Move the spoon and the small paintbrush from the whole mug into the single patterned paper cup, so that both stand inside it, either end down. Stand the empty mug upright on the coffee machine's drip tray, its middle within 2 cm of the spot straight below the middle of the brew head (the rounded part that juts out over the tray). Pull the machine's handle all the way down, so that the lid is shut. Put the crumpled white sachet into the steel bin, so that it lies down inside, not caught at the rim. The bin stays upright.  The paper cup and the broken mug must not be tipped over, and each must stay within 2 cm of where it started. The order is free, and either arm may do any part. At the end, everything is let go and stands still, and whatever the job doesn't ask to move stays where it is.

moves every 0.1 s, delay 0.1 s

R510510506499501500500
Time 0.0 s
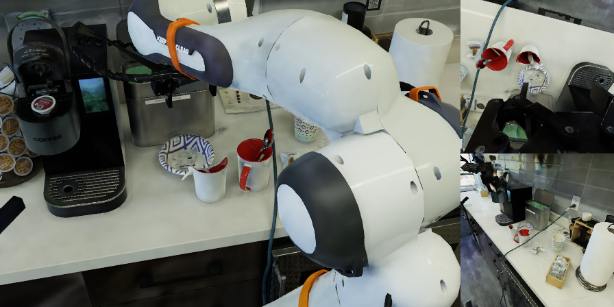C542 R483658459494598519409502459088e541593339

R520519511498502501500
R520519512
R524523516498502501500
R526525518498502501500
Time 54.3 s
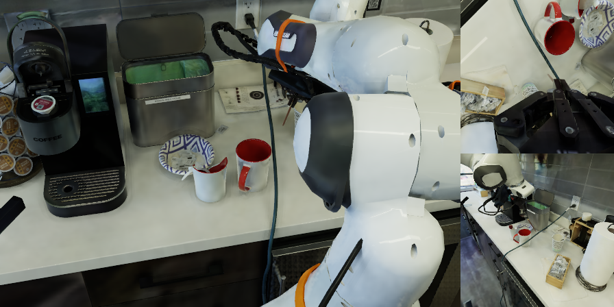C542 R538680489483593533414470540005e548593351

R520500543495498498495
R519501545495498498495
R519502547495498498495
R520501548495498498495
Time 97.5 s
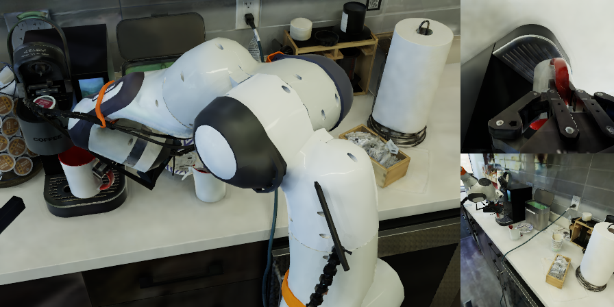C542 R426714467448583521461499408018e517601375

R476507512
R478506511
R482505509
R486506508
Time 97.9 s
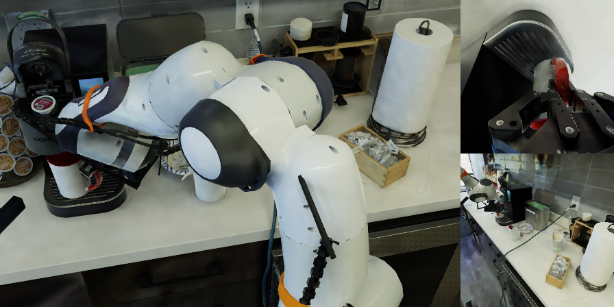C542 R419716469448583521461499408018e512604378

R489507507
R491507506
R493508506
R493508505
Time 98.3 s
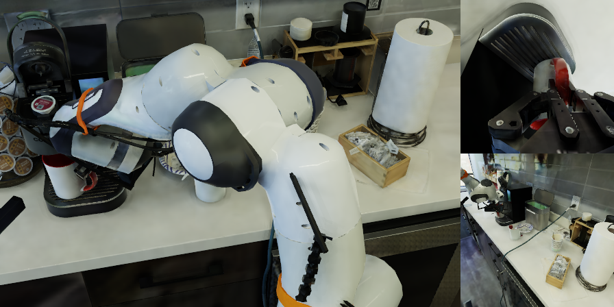C542 R417718470448583521461499408018e510606380

R494509504
R494507503
R495504502
R496503502
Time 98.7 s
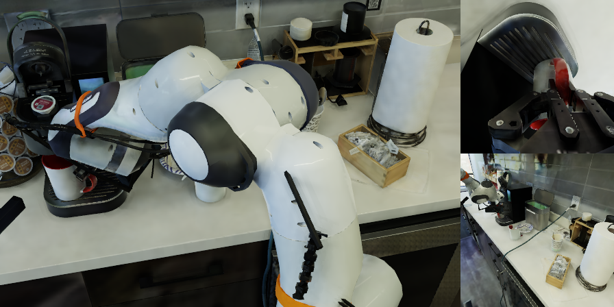C542 R416720470449583521461499408018e508607381

R497502501
R497502501
R497502501
R498502501
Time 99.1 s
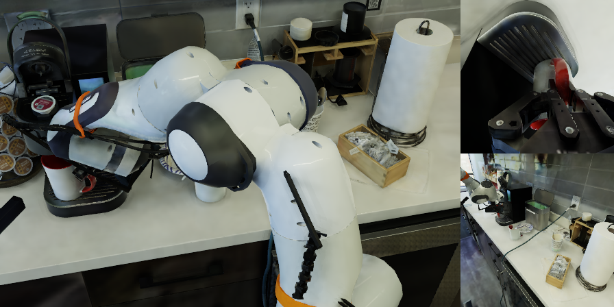C542 R415720470449583522461500408018e508607381

R499502501
R500502501
R501502501
R502502501
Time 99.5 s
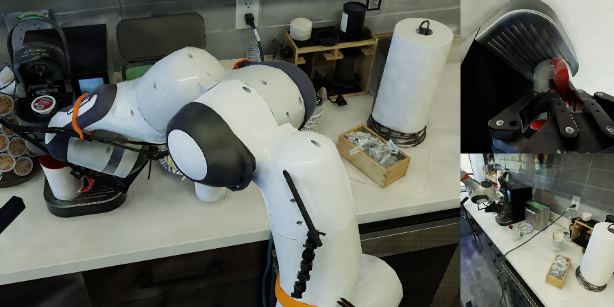C542 R414720471449583522460500409018e508608381

R502502500
R502502500
R502502500
R501502500
R501502500
R501502499
R501502499500500500525
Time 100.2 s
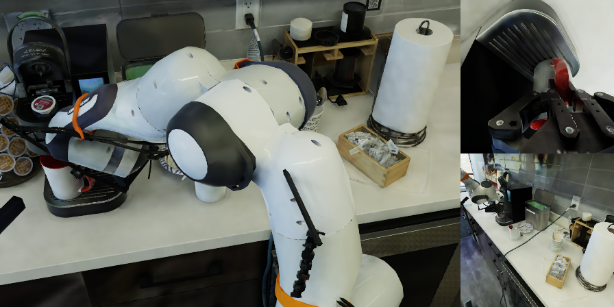C542 R414720471449583522460500409018e508608381

R501502499500500500525
R501502499500500500525
R501501499500499500518
R499500498500499500508
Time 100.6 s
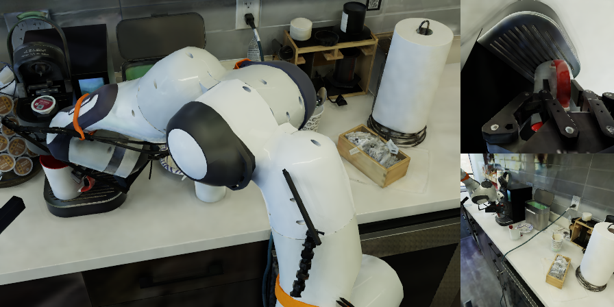C542 R415721471449583522459500409039e508608382

R499499498
R499499498
hold
hold
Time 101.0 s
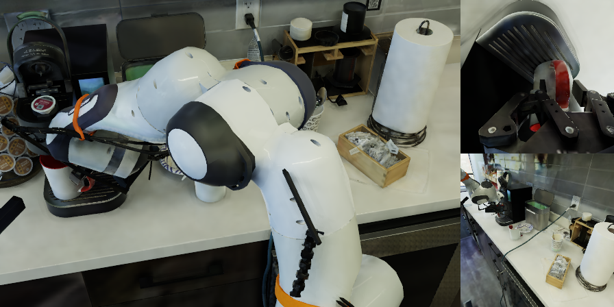C542 R415721471449583522460500409044e508608382

hold
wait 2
R508487497
R516474493
R523458492500500501500
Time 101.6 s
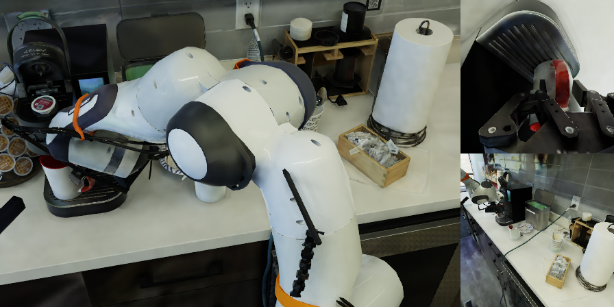C542 R415720471449583523460500408044e509607381

R530448490
R532436493499499502500
R533429497499499503500
R531425501499498504494
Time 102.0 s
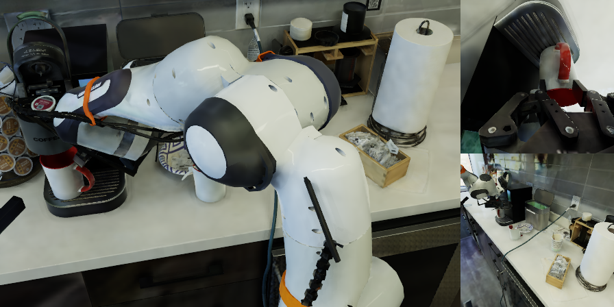C542 R418707472447581524461502408044e514603377

R530425504499498504494
R525426509499498506493
R519427514499498508500
R510430524500496511491
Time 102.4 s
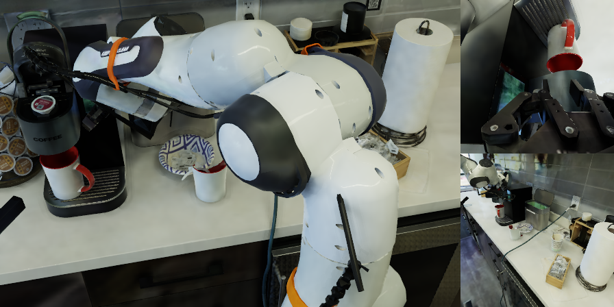C542 R426681477441577525463502407036e525597369

R502432531500495514493
R492438541500494518486
R484443549500493521492
R479457551501493521483
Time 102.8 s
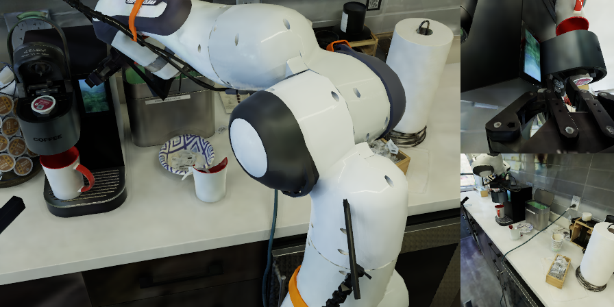C542 R428659486429566524466498406023e528597369

R477470552501493520490
R476478550500493518492
R481487537500495513500
R484492539500494513495
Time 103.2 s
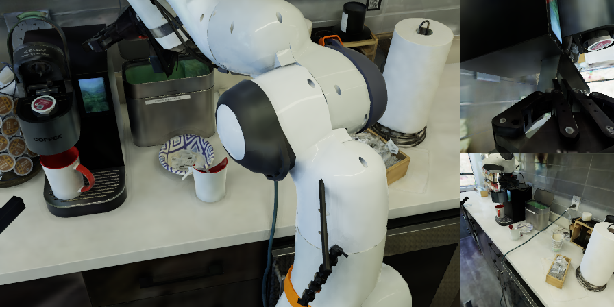C542 R424649499416550520472493404009e525600378

R485495542499493515495
R487496545499492516500
R478502545499493516500
R467507541499493515500
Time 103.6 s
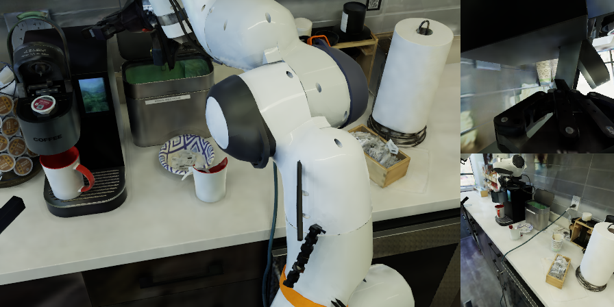C542 R422647510409538516479489403004e522606388

R468506528499494511500
R460502513500495507490
R455496501500497505496
R460492496500498503496
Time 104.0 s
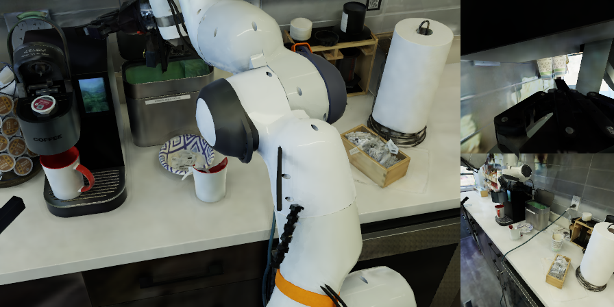C542 R414650517405530511484487402002e518615398

R470486487
R479481479
R490477470
R497473460
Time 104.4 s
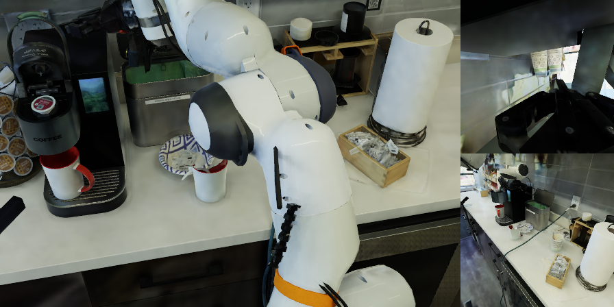C542 R405647514404528510486489402000e515615398

R500473448497500501500
R501474441496500500500
R501480437496500500500
R502486435496500500500
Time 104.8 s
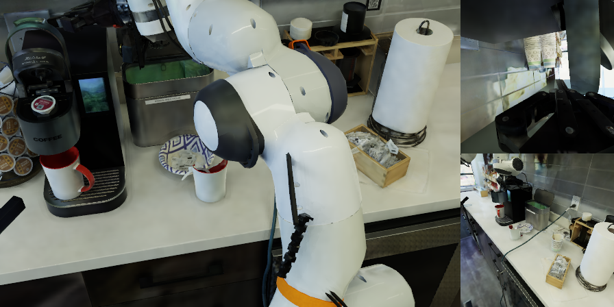C542 R405639504404527510486490401000e518609391

R503496434496501499500
R505504435497501499500
R507513436
R508520437
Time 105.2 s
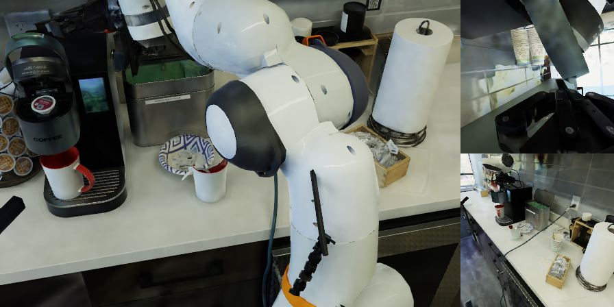C542 R404635489404526510486488402000e522602380

R509526443
R510530447
R511532454
R511534459
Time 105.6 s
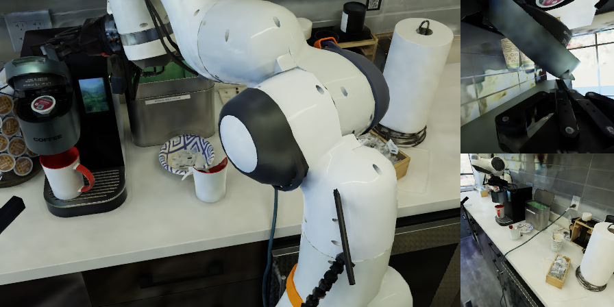C542 R405640475404526510487487402000e526598371

R510533466
R509531472
R508522480
R507519484
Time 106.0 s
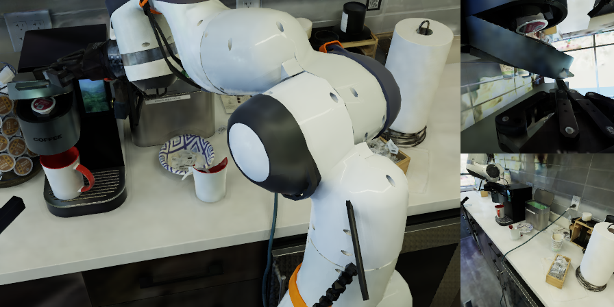C542 R406648468404527509487487402000e528596367

R506517486
R506516487
R505513489
R505512489
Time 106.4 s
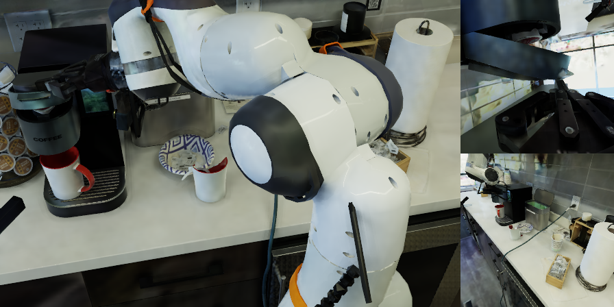C542 R407653465404527509487487402000e528596366

R505511490
R505511490
R505511490
R505511489
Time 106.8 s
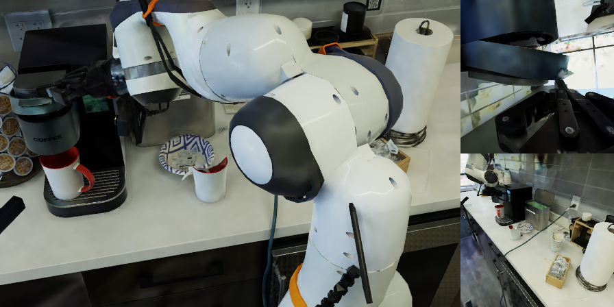C542 R407656464404527509487487402000e528596366

R505509490
R504509491
R504508491
R504508491
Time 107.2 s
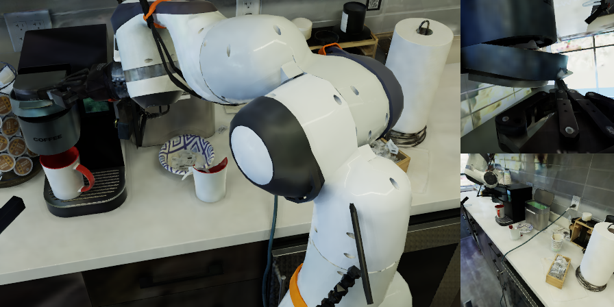C542 R407656463404526510487487402000e529596365

R504508491
R504508491
R504507492
R503506494
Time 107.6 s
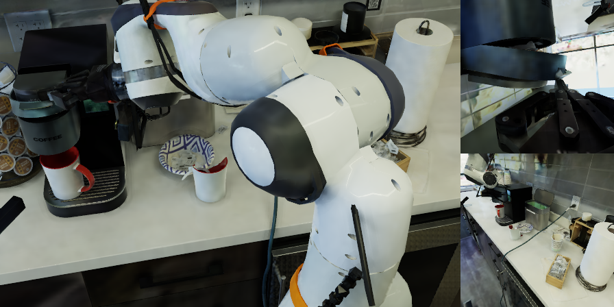C542 R408657462404526510486487402000e529596365

R502506496
R501506498
R501506499
R500506500
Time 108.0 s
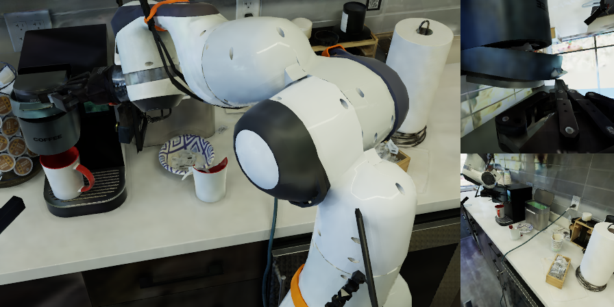C542 R408657461404527511485487402000e530595364

R500505500
R500505500
R500505500
R500505500
R500505500
R500505500
R500505500
R500505500
R500492500
R501478500
R514472496499499499521
R526465493499499500521
R528466494499500501518
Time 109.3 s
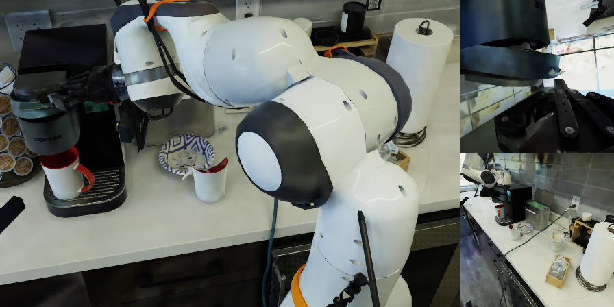C542 R410656460405528510486487402007e531595362

R536468490499500502540
R541473487499499502532
R544477486498498502531
R539478487498498502522
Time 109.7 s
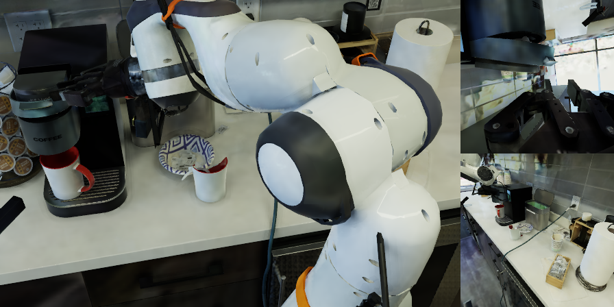C542 R417651458405529512484488402030e536593356

R533479488498498502540
R527480489498498502531
R523481491498498502527
R520481493499498501522
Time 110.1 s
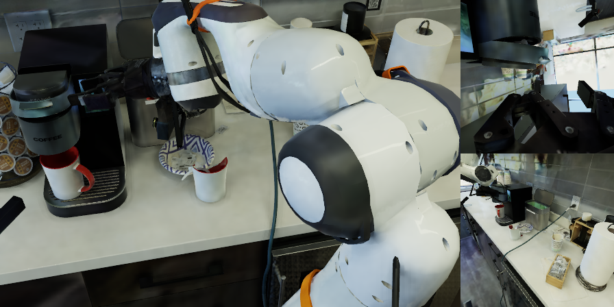C542 R429650455405528512484488402062e542593348

R517481495499498501513
R514481496
R513481497
R512482497
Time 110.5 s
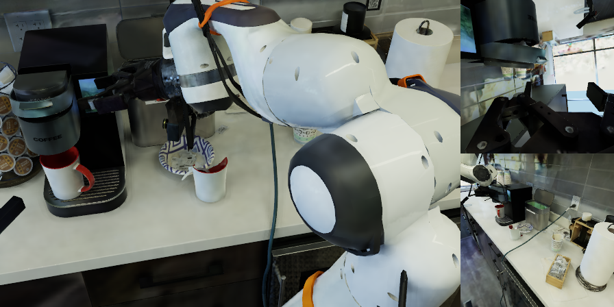C542 R433649453405529512484488402080e544593345

R512482498
R511482498
R508482499
R506482500
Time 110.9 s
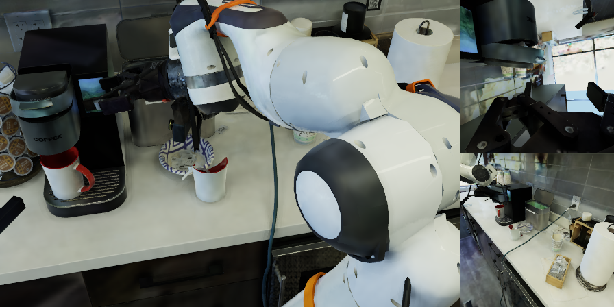C542 R436649452405529511485488402080e545593343

R504483501
R503483502
R503483502
R503483502
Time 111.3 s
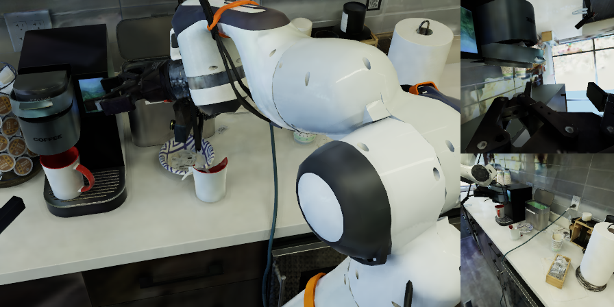C542 R436648451405529511485488402080e546593342

R502484503
R500488504
R498493503
R498498503
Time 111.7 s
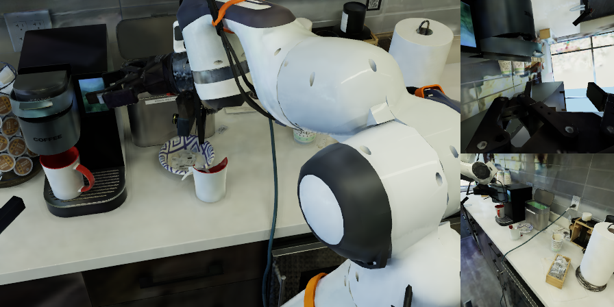C542 R437645452404528510486487402080e546593341

R498501502
R498502502
R498503502
R498503502
R498502502
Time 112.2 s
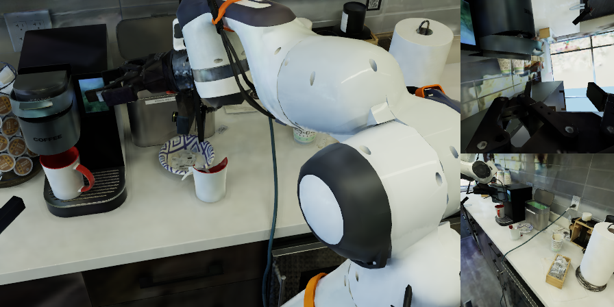C542 R437644452404528510486487402080e546593341

R499501502
hold
hold
hold
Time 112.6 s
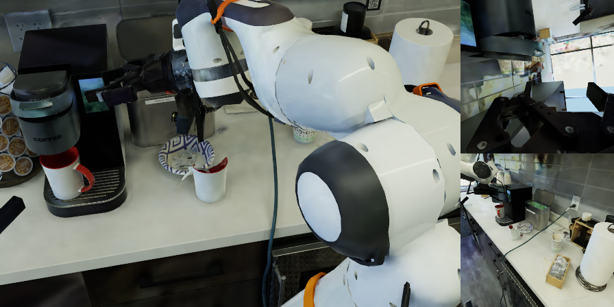C542 R437644452404528510486486402080e546593342

hold
hold
hold
hold
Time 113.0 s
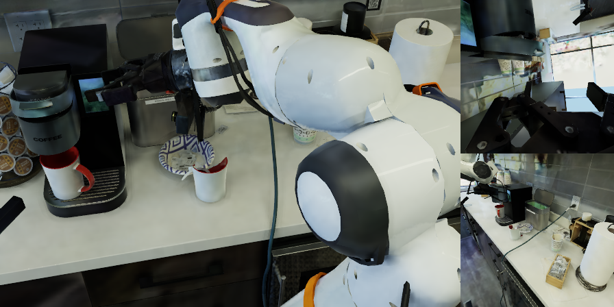C542 R437644452404528510486486402080e546593342

hold
hold
hold
hold
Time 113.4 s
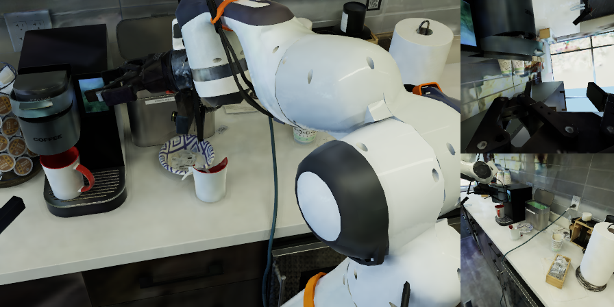C542 R437644452404528510486486402080e546593342

hold
hold
hold
hold
